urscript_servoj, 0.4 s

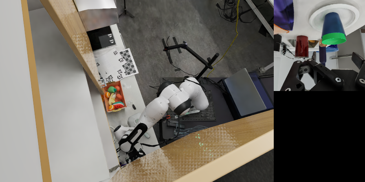R joints 21 32 14 -109 62 118 -128, 401 495 144, -48 71 -52, -84 -54 4, 87. Camera 425 383 1474, 0 -33 -94, -100 -1 0
servoj([0.3638, 0.5509, 0.2426, -1.8970, 1.0811, 2.0609, -2.2404])
rq_move(2)

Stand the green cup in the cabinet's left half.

servoj([0.3153, 0.5391, 0.2895, -1.9391, 1.1019, 2.0715, -2.3223])
rq_move(0)
